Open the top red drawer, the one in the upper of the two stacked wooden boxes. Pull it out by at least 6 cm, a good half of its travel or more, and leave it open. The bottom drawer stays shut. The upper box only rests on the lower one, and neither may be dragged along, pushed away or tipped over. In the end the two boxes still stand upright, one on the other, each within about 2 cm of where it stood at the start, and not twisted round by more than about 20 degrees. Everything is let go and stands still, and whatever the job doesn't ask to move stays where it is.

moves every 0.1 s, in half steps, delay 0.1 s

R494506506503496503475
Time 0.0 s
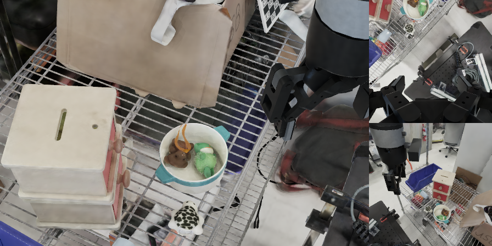C555 R537618334501600497595500531085

R487512513504490506475
R473524523509480511475
R462536532511472516490
R448550542516462522488
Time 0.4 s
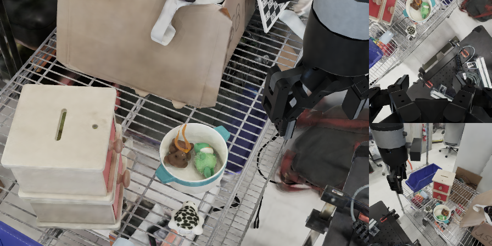C555 R536619335500600499594501534072

R437560549520456528500
R427570555523448531500
R419578559526442534500
R412584561528438537500
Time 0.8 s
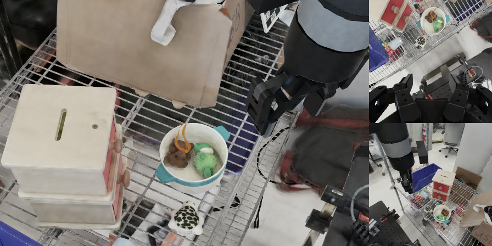C555 R528625341487599506586508551060

R408590562529434539500
R406592561531432540500
R404594559532430542500
R406594555533432541500
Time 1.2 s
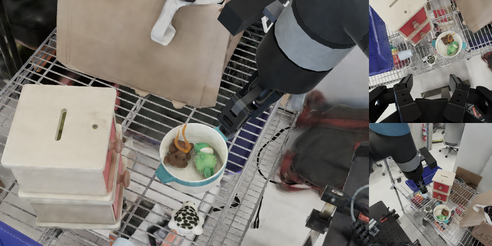C555 R518634348471595512570512571060

R405592550531432540500
R409590545529434539500
R412586542530436537500
R420582536526442534500
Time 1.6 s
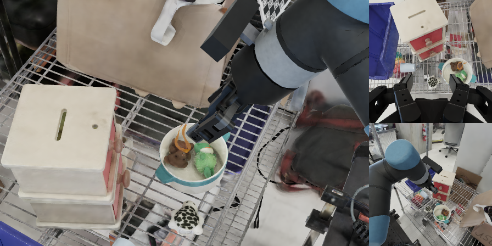C555 R505646356450586513541511591060

R426576532525446534500
R437568525520454528500
R445560519517460525500
R458548513514468520500
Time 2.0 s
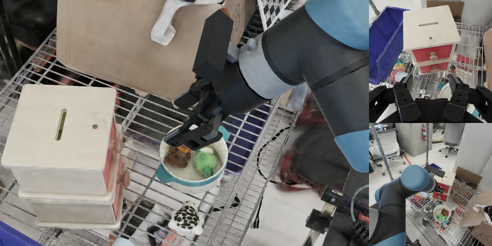C555 R495654361436576508518505598060

R467538510510476514500
R479528506508484509500
R489518503503490505500
R496512501
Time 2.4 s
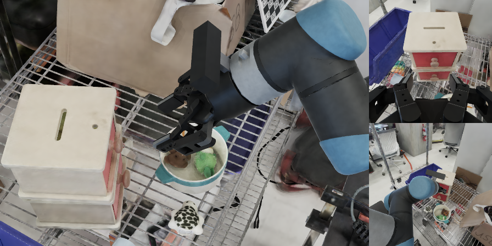C555 R491659362430571504506500600060

R497506501
R500504500
hold
hold
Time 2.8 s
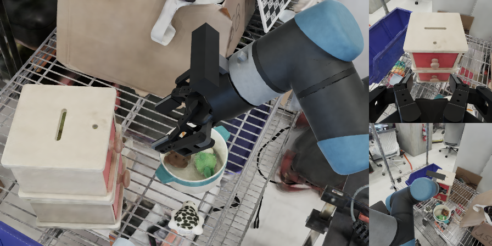C555 R490660362429571503505500600060

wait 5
R493510502
R484520505
R469536511
R456548513
R442560514
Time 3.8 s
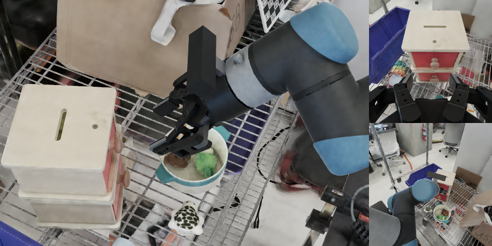C555 R489662363430571503505501600060

R434568516502502501500
R432570513
R431570511
R438562509
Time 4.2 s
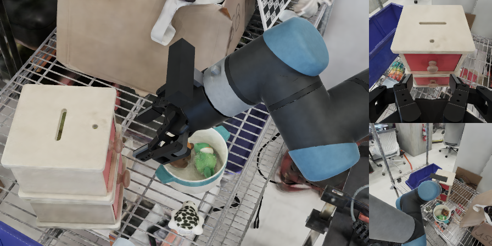C555 R482670365429571503505501600060

R445554507
R456540504
R468528502
R478518501
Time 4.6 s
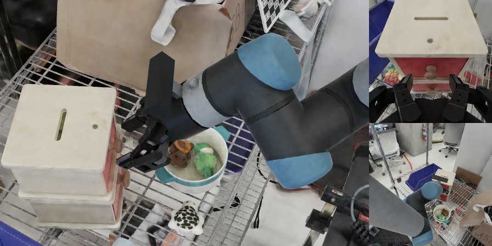C555 R475677365429571504506500600060

R487510500
R494504500
R496502501
hold
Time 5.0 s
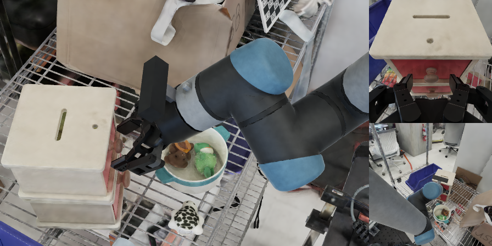C555 R473679366429571504506500600060

hold
R498498499500500500460
R500498500500500500460
R501498498500500500460
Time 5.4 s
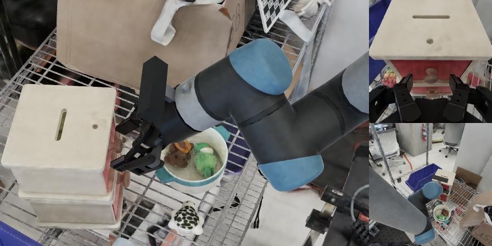C555 R473679366429571504506500600060

R503500499
R503500499500500500460
R502498501500500500468
R502500501500500500478
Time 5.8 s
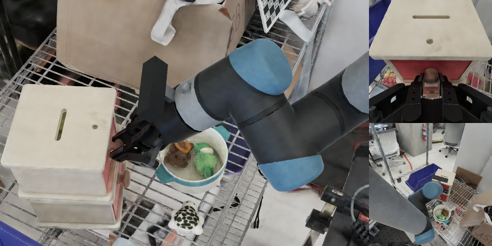C555 R473679366429571504506500600022

R502500501500500500478
R507500498500500500478
R513500498
R526500498
R535500497
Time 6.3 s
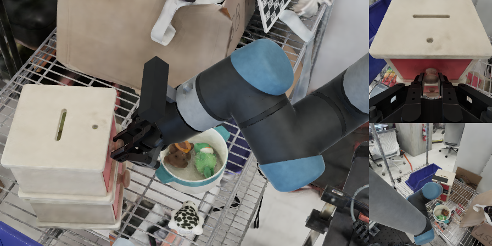C555 R474679365429571504506500600022

R546500496
R554498497
R558498496
R563498496
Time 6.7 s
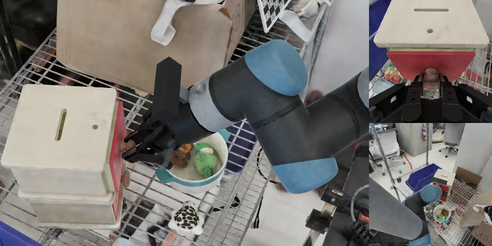C555 R479679365429571504506500600022

R563498496
R563498496
R556498498
R551498498
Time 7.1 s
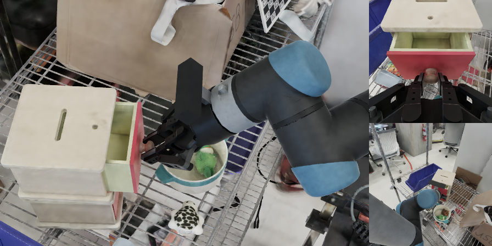C555 R487679365430571504506500600022

R540498499
R532498498
R522498499
R513498500
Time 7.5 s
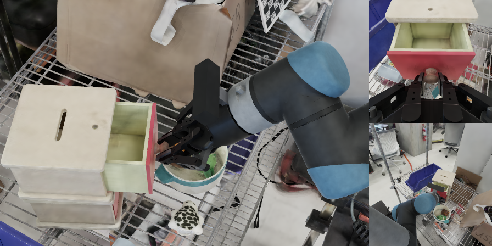C555 R492679364430571504506500600022

R506498500
hold
hold
hold
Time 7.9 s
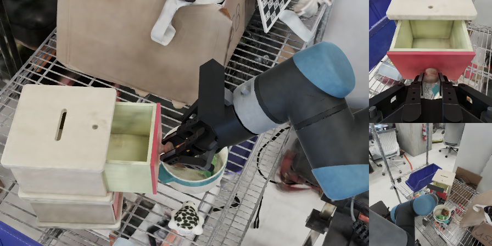C555 R493679364430571504506500600022

hold
hold
R499500502500500500538
R500500500500500500538
R500500500500500500538
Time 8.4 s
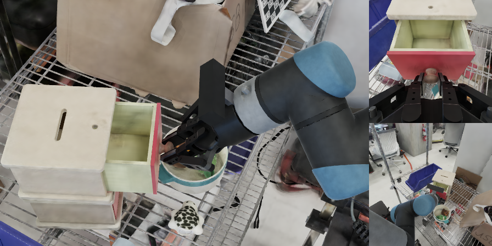C555 R493679364429571504506500600022

R500500500500500500538
R513486500500500500530
R525472500500500500515
R543446498
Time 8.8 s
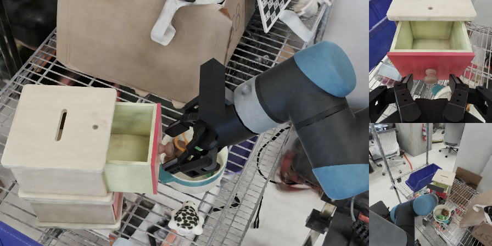C555 R493678364429571504506500600059

R558426496
R559418494
R554416495
R540438494
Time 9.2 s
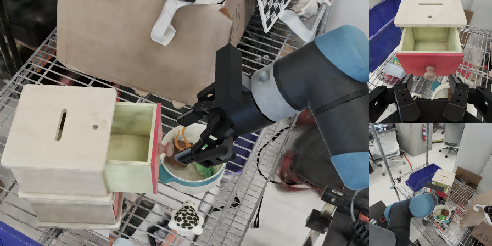C555 R499670364429570504505500600059

R527460494
R516480497
R509492497
R505500497
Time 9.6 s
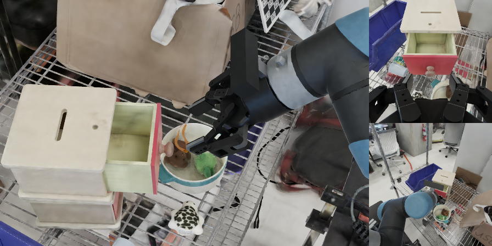C555 R503663364429570504505500600059

R503502497
R503504497
R501502498
hold
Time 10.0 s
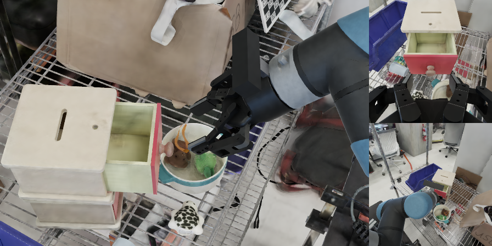C555 R503663364429571504506500600059

hold
hold
hold
hold
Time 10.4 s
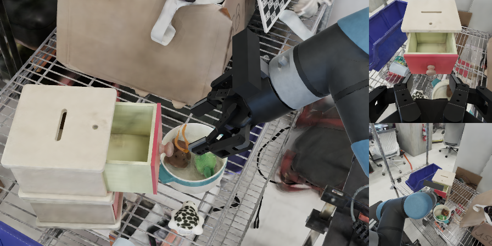C555 R503663364429571504506500600059

hold
hold
hold
hold
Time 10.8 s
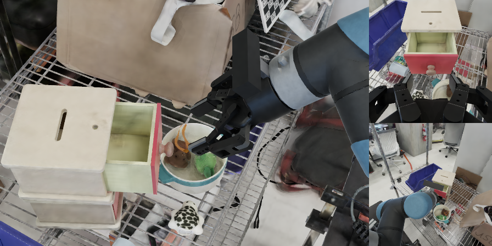C555 R503663364429571504506500600059

hold
hold
hold
hold
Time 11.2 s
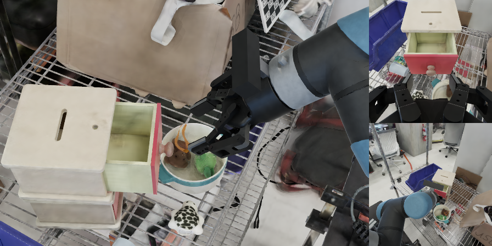C555 R503663364429571504506500600059

done
